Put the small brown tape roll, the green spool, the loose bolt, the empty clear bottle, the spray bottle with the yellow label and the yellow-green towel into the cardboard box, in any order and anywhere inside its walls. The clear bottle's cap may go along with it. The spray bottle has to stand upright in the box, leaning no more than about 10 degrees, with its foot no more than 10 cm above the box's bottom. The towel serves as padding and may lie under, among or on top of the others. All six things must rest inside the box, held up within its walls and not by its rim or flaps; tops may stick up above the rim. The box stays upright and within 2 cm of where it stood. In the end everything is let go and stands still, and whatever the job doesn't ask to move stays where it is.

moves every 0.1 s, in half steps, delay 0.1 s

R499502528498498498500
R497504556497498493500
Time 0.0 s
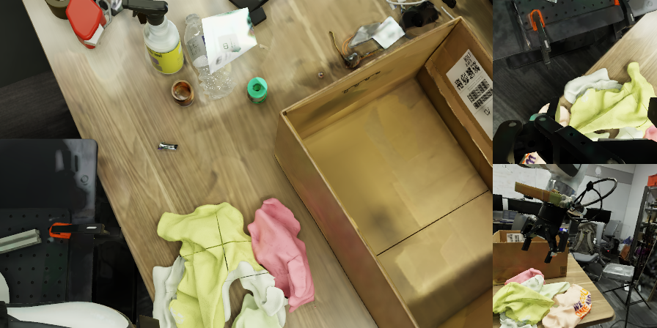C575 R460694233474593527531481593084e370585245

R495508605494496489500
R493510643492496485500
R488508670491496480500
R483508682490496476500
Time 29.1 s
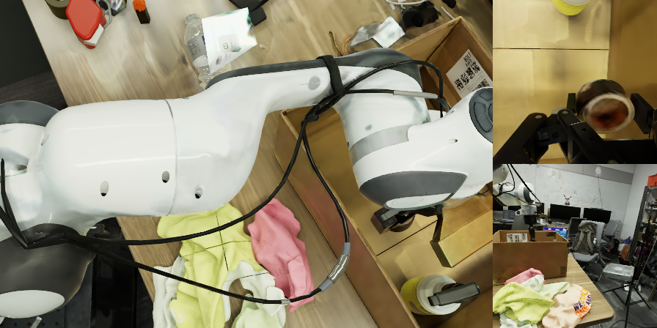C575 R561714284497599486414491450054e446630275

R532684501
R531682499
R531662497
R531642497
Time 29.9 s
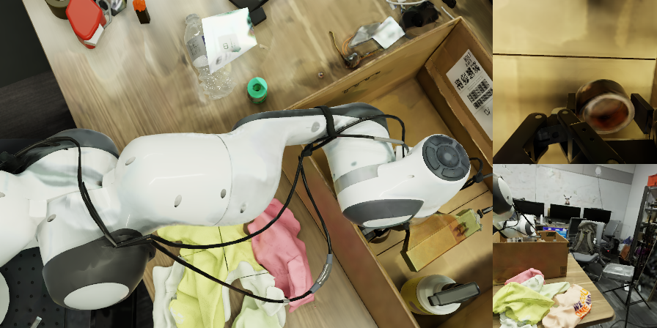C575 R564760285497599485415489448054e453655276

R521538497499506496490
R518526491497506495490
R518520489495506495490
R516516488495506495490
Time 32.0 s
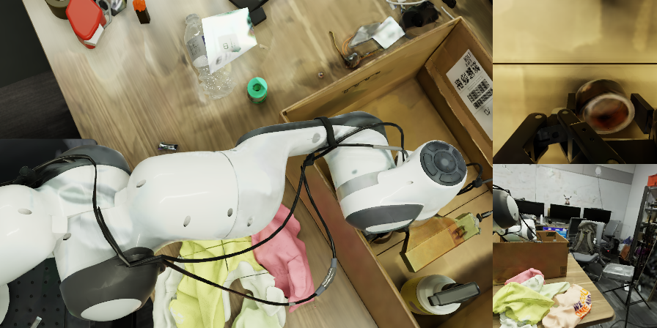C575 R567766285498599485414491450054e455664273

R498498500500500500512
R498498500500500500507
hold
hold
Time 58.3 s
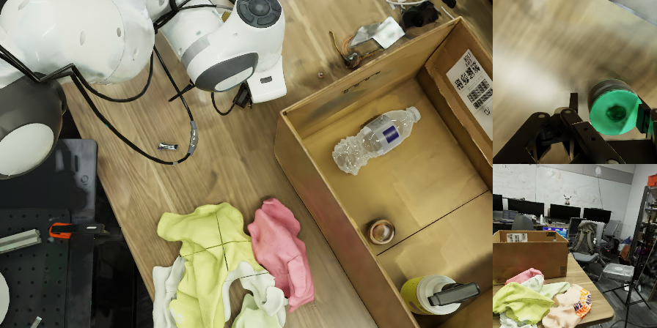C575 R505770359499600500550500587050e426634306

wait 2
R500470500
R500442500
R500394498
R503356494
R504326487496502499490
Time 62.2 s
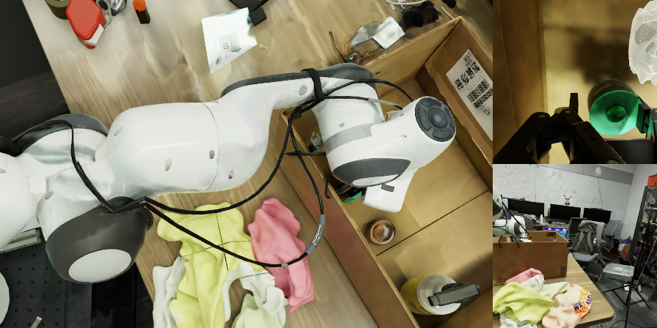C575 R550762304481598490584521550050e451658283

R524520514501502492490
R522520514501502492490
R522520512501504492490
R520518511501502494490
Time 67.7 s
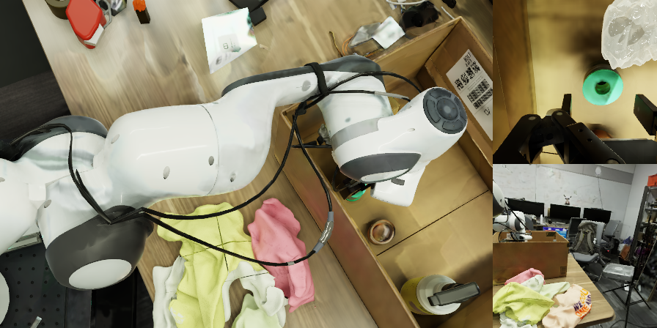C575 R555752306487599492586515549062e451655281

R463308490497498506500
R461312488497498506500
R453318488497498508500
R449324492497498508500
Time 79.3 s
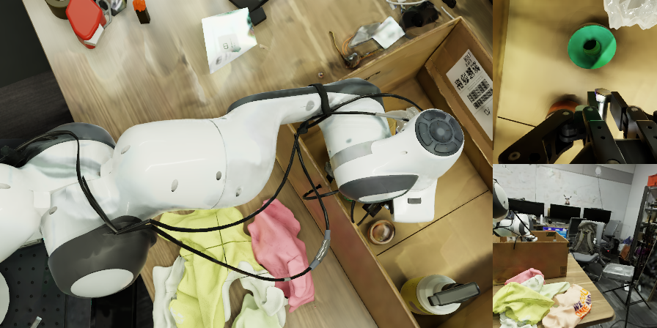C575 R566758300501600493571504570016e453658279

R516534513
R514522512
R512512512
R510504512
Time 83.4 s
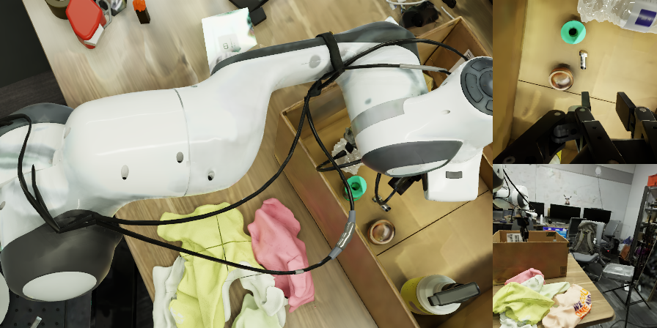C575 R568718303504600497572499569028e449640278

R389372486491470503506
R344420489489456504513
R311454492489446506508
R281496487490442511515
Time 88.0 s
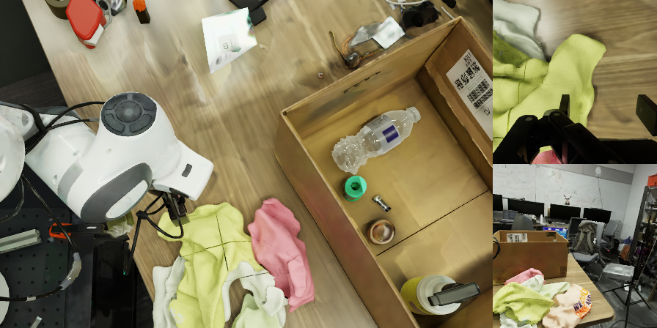C575 R468748298505599487467514593066e405592270

R504602487
R508584491
R513566496
R516546501
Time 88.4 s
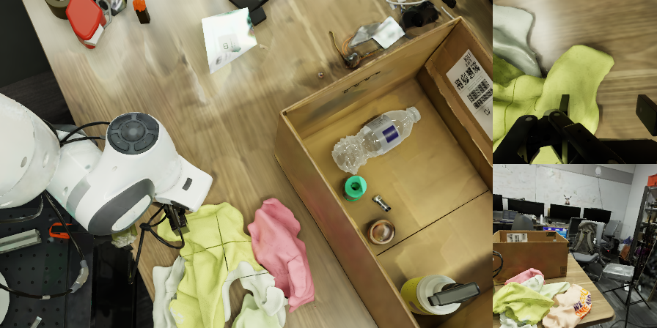C575 R467761295505599487467514593066e413598277

R516532503
R514522502
R512516502
R510512504
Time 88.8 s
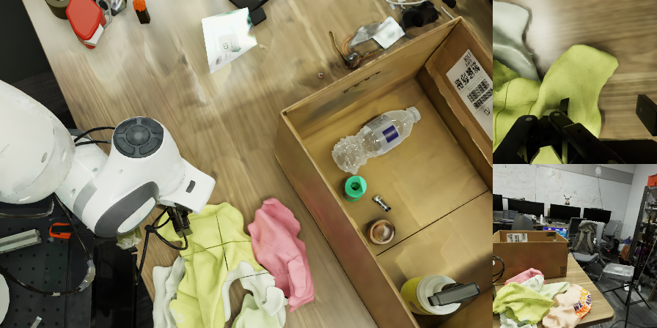C575 R468765295505599486466515593066e417601280

R508510503
R508510503
R508510501
R506508501
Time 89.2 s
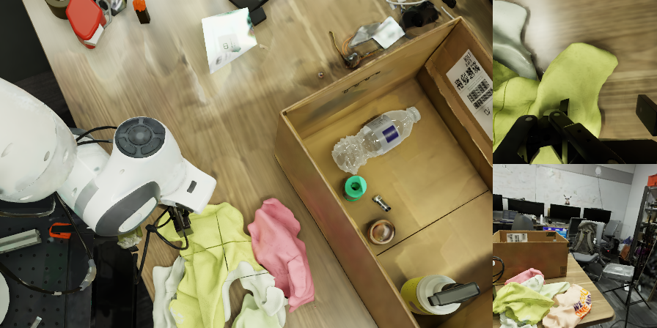C575 R468765295505599486468515593066e417602281

R504506499
R502502500
hold
hold
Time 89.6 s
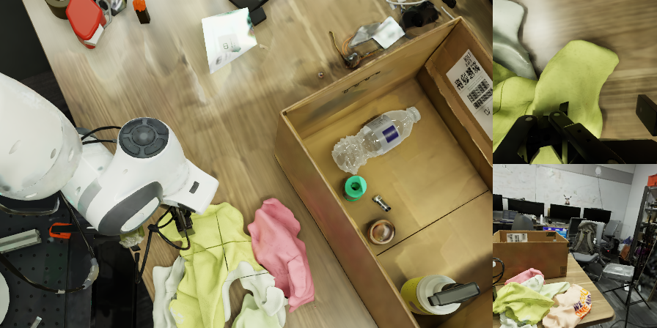C575 R469766295505599486469515594066e418603282

R498496500
R498496498
R498496498
R498496498
R498496500
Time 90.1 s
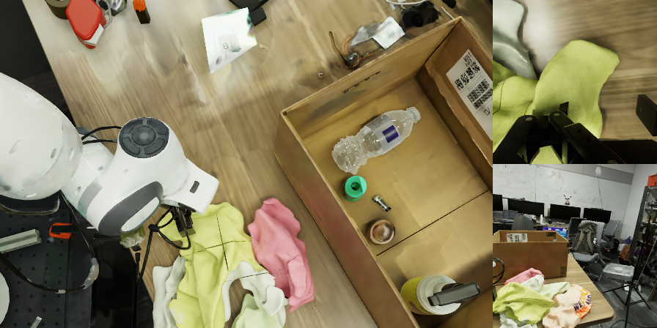C575 R469767295505599486468515594066e418603282

R498496500
R498496500
R498496498502500500491
R498496498502500500491
R496496499502502500460
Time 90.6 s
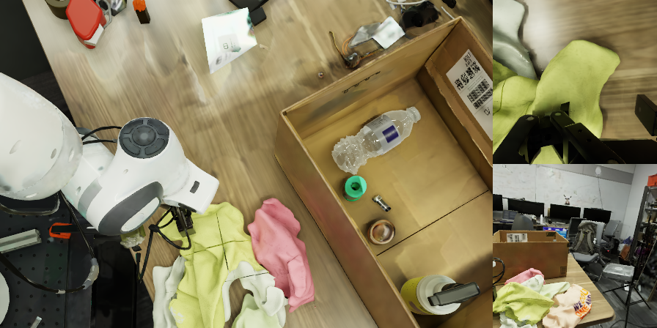C575 R469766295505599486468515594060e418603282

R496496499500502500460
R494496501500500500460
R494498501500500502460
R494498501500500502464
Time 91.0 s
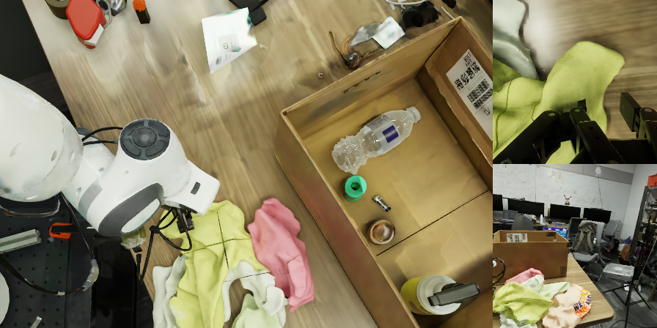C575 R469766295505599487468514594031e418603281

R494498499500500502473
R497500495500500500482
R499500496500500500489
R501500496500500500489
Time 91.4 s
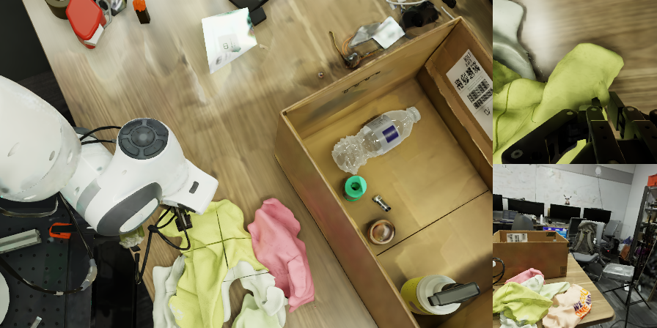C575 R469766295504599487468514594011e418603281

R502500498500500500489
hold
hold
hold
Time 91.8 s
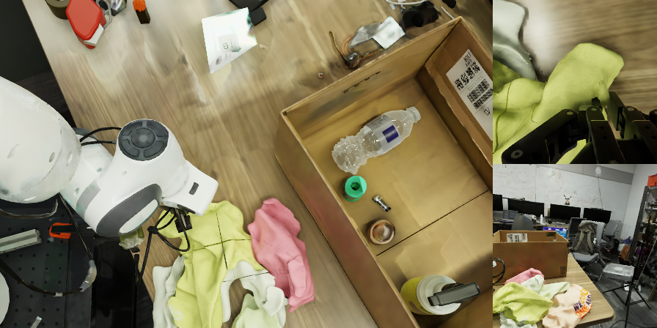C575 R469766295504599487468514594011e418603281

hold
R503474494
R504450487502500500490
R506408475506500503490
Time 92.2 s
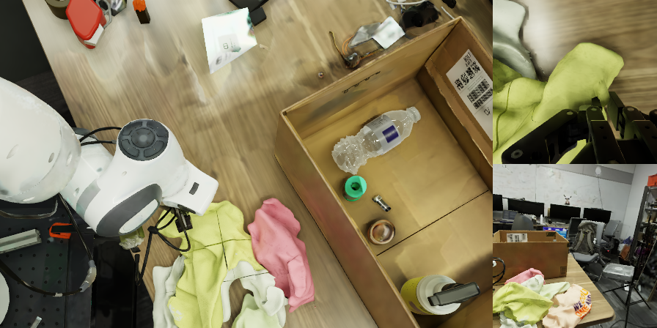C575 R469765295505599487468513594011e417601279

R504374464507500505490
R503350458509502506490
R497336457512502504490
R492332460512500504490
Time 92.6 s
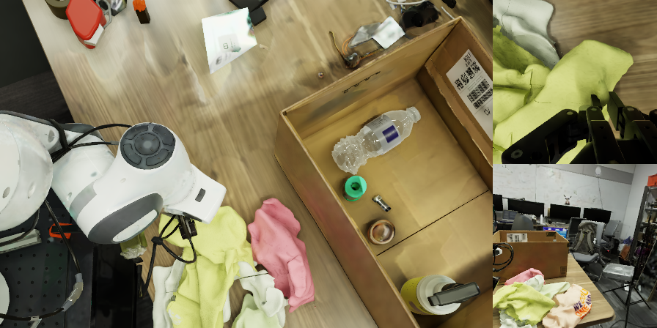C575 R472750290503599490468510594011e408593267

R490334464512500504490
R493336470513500506490
R496340473513500504490
R505338481510500504490
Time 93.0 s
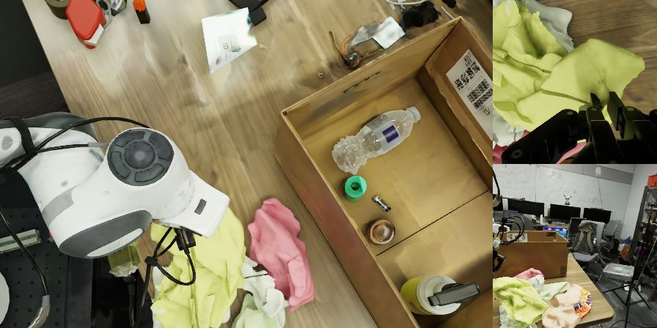C575 R473726285501600496468504595011e390586251

R514334486508500503490
R525328496
R534324502
R541326509
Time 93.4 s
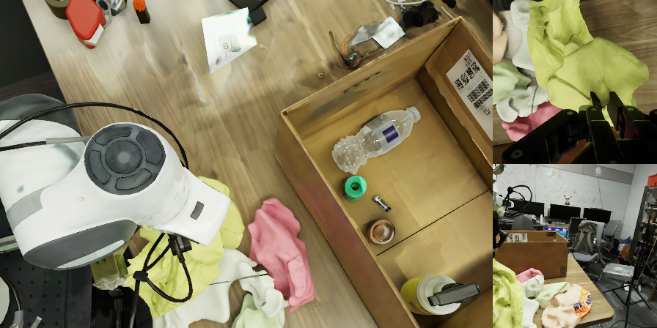C575 R474701283501600500467500594011e375585240

R544326517
R543342521
R543354525
R539388523e528494529
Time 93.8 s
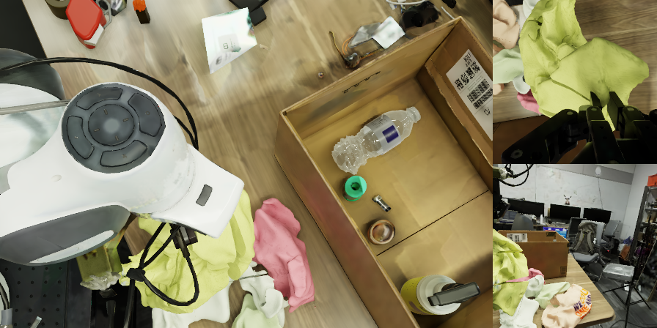C575 R479676283501600502467499594011e369586236

R535412522e531492531
R528452517495502503490
R525480510495502505490
R523498506495504505490
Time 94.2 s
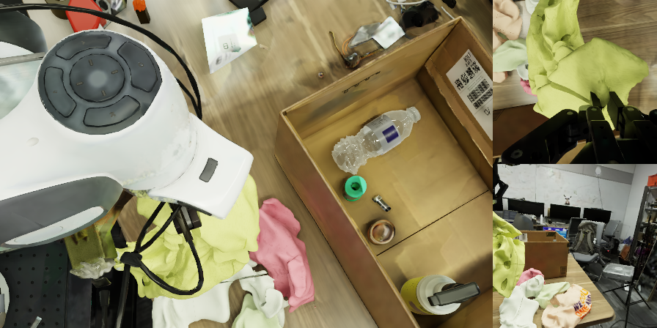C575 R481662285502600502466499594011e369586237

R522504504495504505490
R520502503495504505490
R520500503495504503490
R517500505
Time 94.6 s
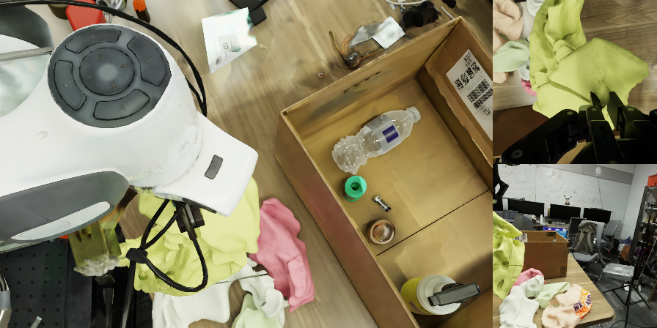C575 R481662285501600501467499594011e370586238

R513500504
R508500503
hold
hold
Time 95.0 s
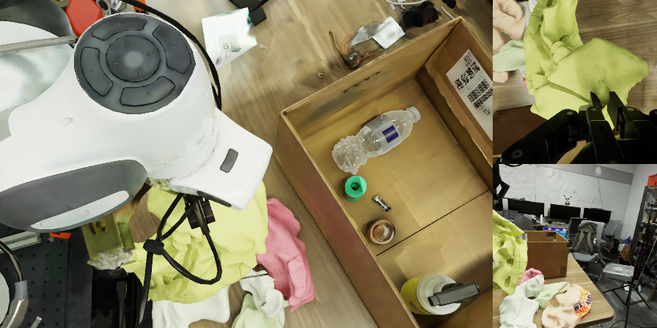C575 R484662286500600499467501594011e373585240

R494498499
R494498499
R494498499
R494498499
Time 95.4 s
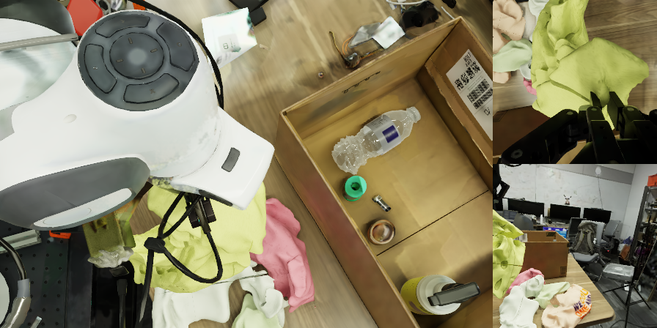C575 R484662286500600499468501595011e373585241

R494498497
R494500497
R496500497
R496502497
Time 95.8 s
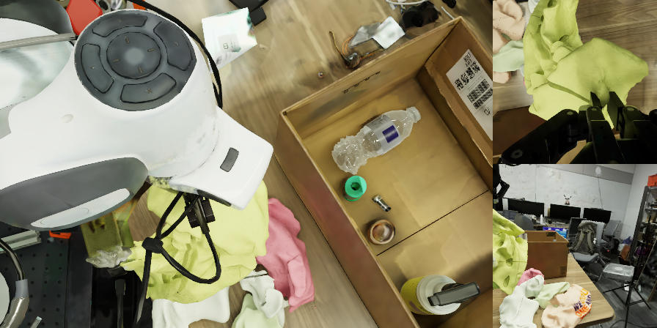C575 R484662286500600499468501595011e373585240

R496504499
R496506499
R498506500
R498504500
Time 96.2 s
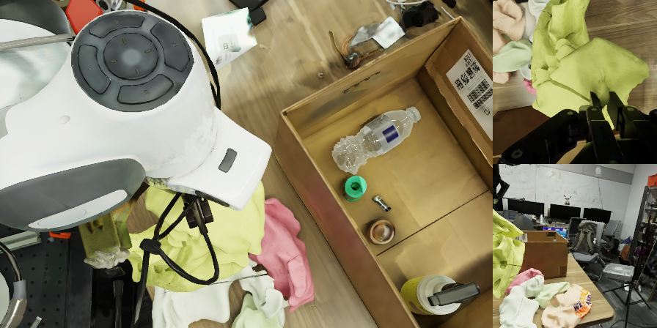C575 R484662286500600500468500595010e373585240

hold
hold
hold
hold
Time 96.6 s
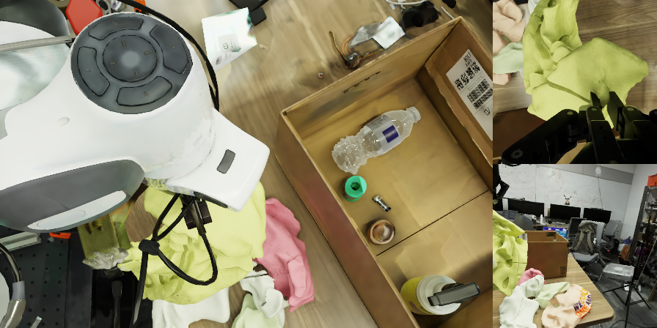C575 R483662286500600499468500595010e372585240

hold
hold
hold
R504500501
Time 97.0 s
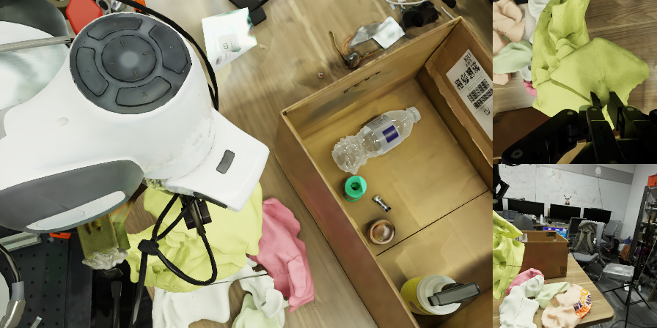C575 R483662286500600500468500595010e372585240

R504500501
R504500501
hold
hold
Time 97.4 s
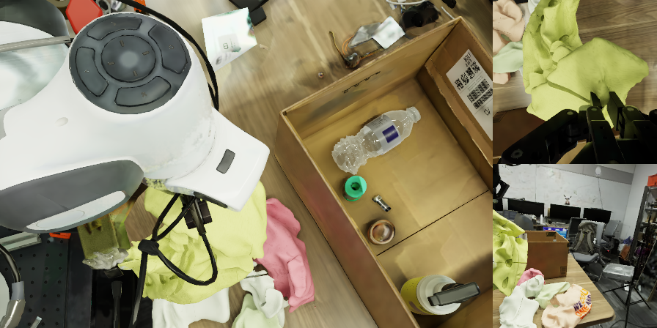C575 R483662286500600500468500595010e372585240

hold
hold
hold
hold
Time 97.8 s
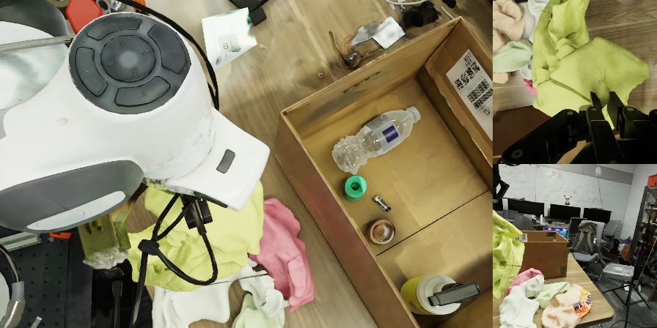C575 R483662286500600500468500595010e372585240

hold
hold
hold
hold
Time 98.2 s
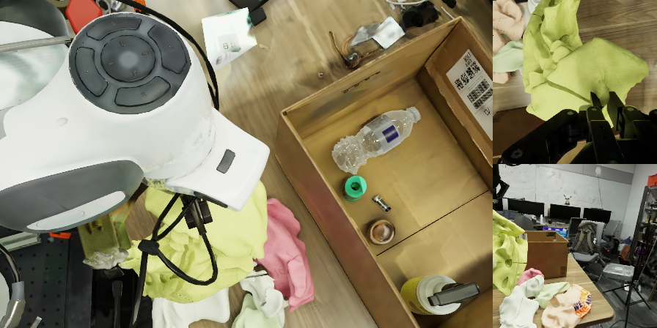C575 R483662286500600500468500595010e372585240

hold
hold
hold
hold
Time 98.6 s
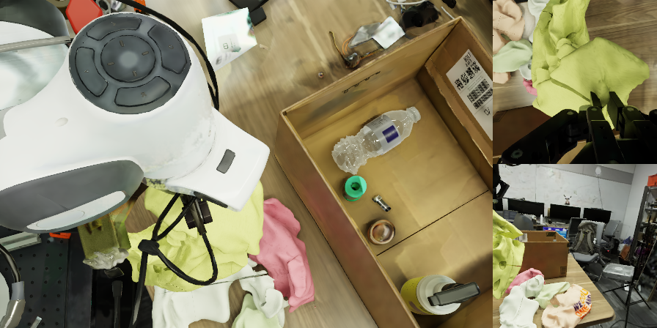C575 R483662286500600500468500595010e372585240

hold
hold
hold
hold
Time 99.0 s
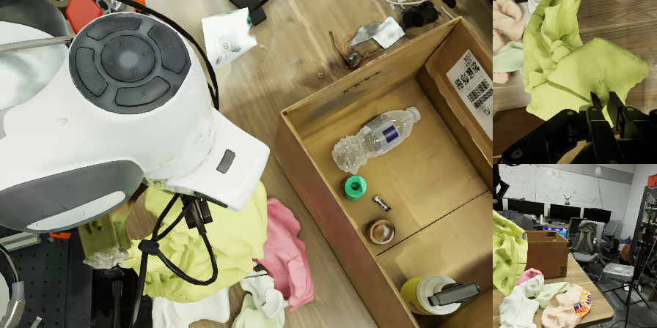C575 R483662286500600500468500595010e372585240

hold
hold
hold
hold
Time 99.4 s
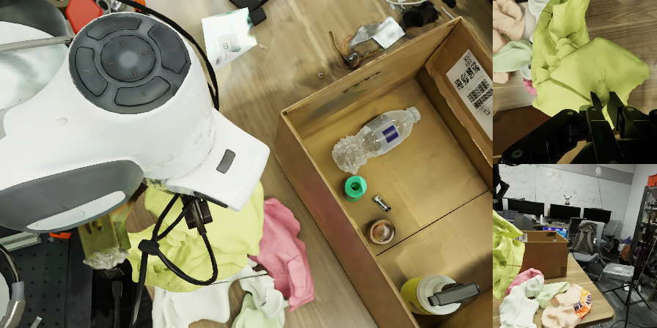C575 R483662286500600500468500595010e372585240

hold
hold
hold
hold
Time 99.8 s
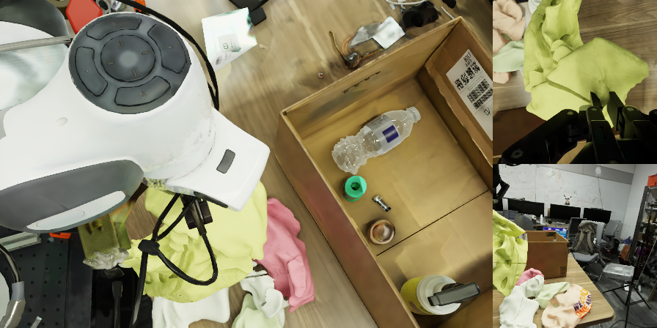C575 R483662286500600500468501595010e372585240

hold
hold
hold
hold
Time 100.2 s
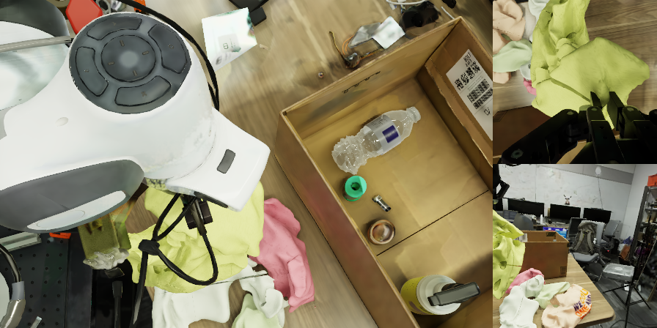C575 R483662286500600499468501595010e372585240

hold
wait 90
R510476504500492498490
R519450505499484496490
R535410510498470489490
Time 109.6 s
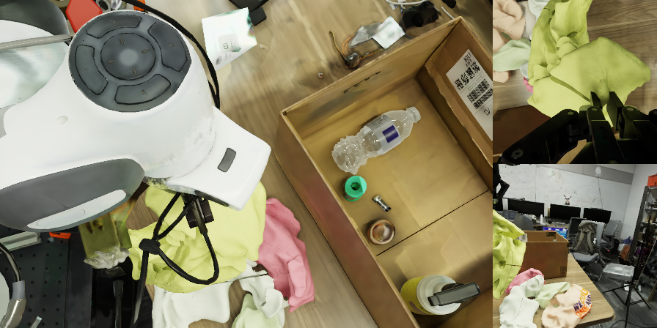C575 R484661287501600500467501595010e373585240

R547380512494460487490
R561358514492450485490
R570348517491446482490
R593356523491442480490
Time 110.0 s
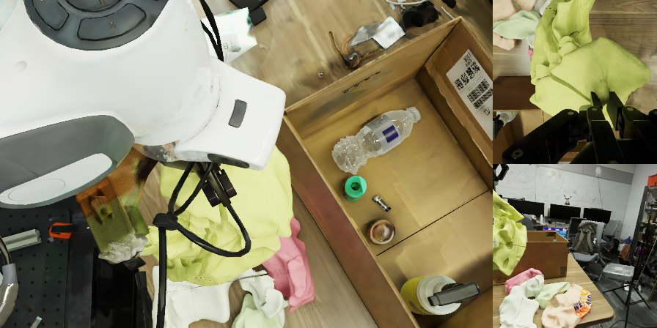C575 R491643289510599500451505587010e375585241

R611368528489438480490
R636398536487436480490
R655422543487436482490
R670454550487438482490
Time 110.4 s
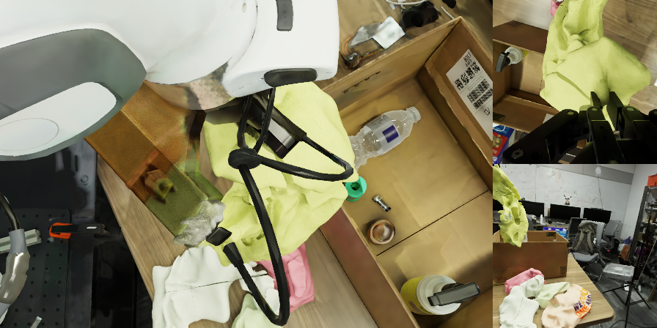C575 R503625293521598502431514571010e381585245

R683476558489440480490
R688490565493442481490
R690494565493442479490
R691500559495440479490
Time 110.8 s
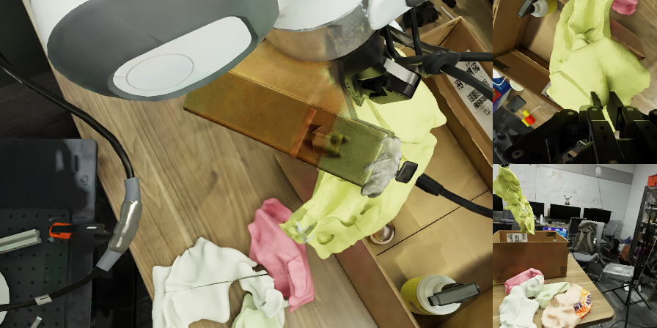C575 R529620301531595503415527544010e400588258

R694506554496440477490
R679536543495448481490
R664566537496456487490
R627600527496470497490
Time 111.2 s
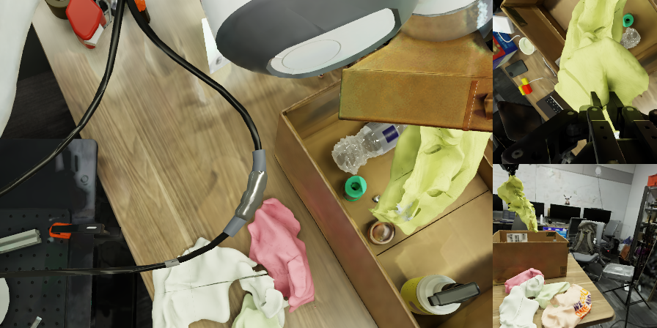C575 R553624309537592508408535519010e418598268

R599620516499480504490
R572630506501488506490
R555632499503492509490
R541634495503494509490
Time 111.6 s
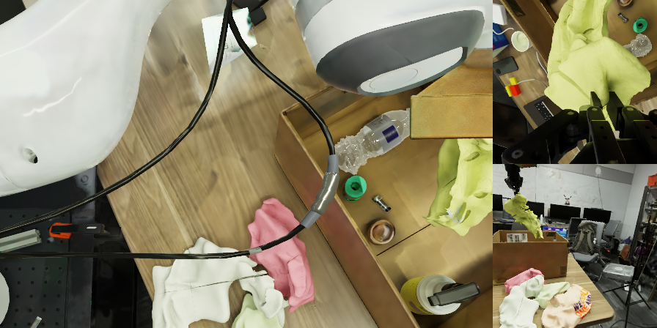C575 R566645312533594507406532510010e432610273

R535636494505496509490
R532640491504496511490
R528646490504496511490
R528648490504496511490
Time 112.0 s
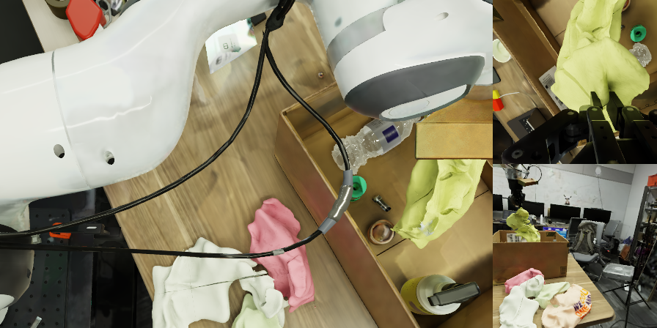C575 R570664311528596504404527509010e437616274

R528648490506496511490
R521646497506496513490
R517642505506496513490
R506628523506498513490
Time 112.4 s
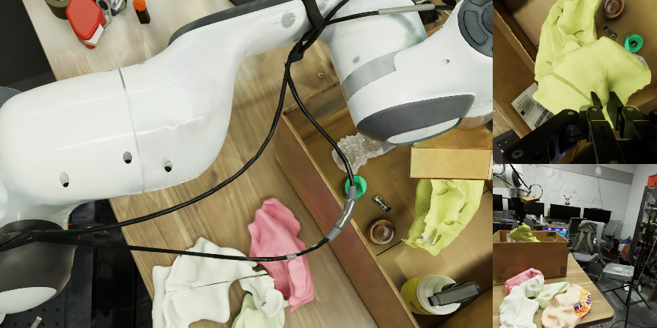C575 R571691310519598501402519508010e443626276

R496616540506498515490
R486608548505498517490
R480604549503500517490
R483600540504502513490
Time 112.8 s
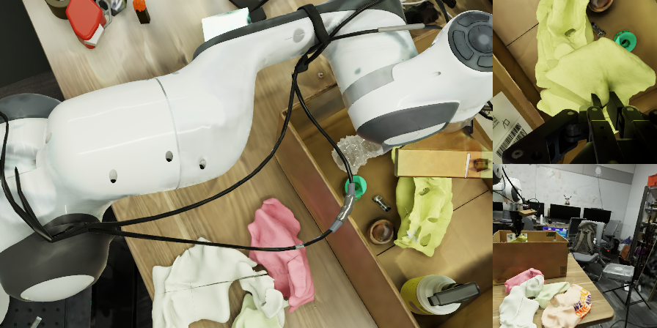C575 R569711316510599500401510506010e447637279

R489600533505504509490
R493602521505504507490
R497602516505504505490
R504604513508504501490
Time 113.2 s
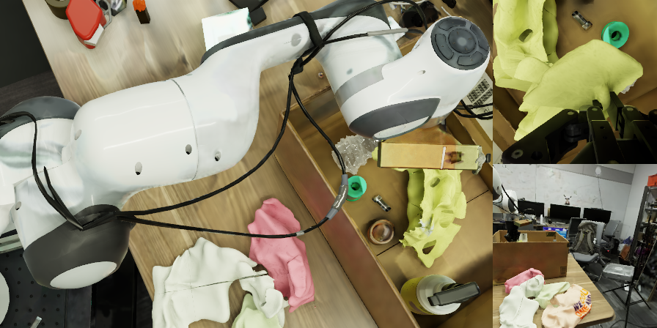C575 R564728321504600498400504505010e449646281

R506606513508504501490
R508594513508504499490
R508582513508504499490
R513548508509504497490
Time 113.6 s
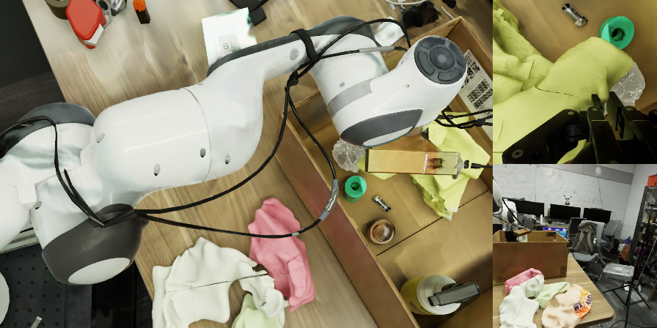C575 R562743323502600497400502505009e450653283

R515518505509504497490
R518498503509504497490
R516492503509504497490
R514494500508504499490
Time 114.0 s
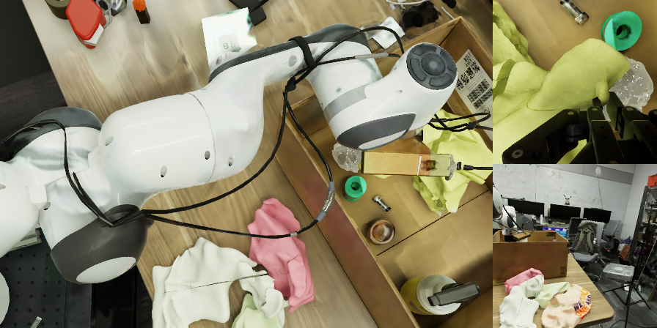C575 R563748324503600497400503505009e451657283

R512498498508504499490
R511500498508504499490
R507502497506504501490
R506500499
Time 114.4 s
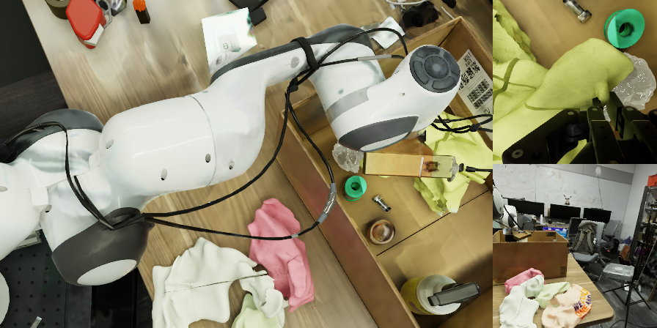C575 R564747323503600500400503506009e451658282

R504500501
hold
hold
hold
